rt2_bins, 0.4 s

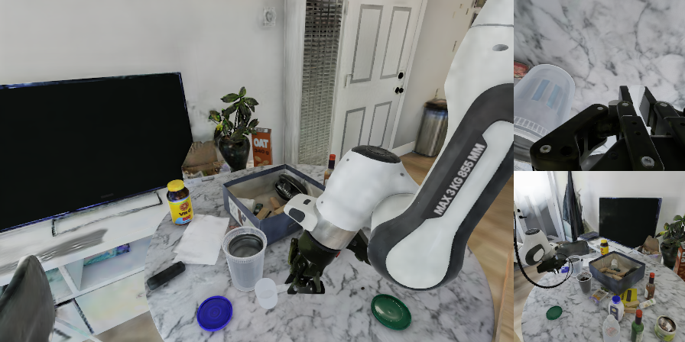R 485 284 113, 28 21 -94, -82 56 -12, 15. Camera 264 587 589, 65 -61 -46, -69 -72 -3

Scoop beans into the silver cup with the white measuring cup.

0 125 127 101 151 131 124 254
